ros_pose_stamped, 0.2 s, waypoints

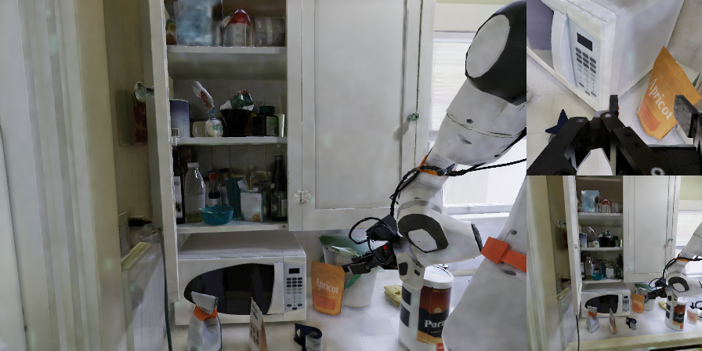R 438 -206 252, 86 17 -49, 23 -97 7, 52. Camera -79 425 611, 85 -52 -10, -52 -85 -1
pose: {position: {x: 0.4377, y: -0.2057, z: 0.2520}, orientation: {x: -0.854, y: -0.117, z: -0.506, w: 0.028}}
gripper: {position: 0.0524}

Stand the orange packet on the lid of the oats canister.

pose: {position: {x: 0.4500, y: -0.2238, z: 0.2410}, orientation: {x: -0.867, y: -0.035, z: -0.496, w: 0.036}}
gripper: {position: 0.0520}
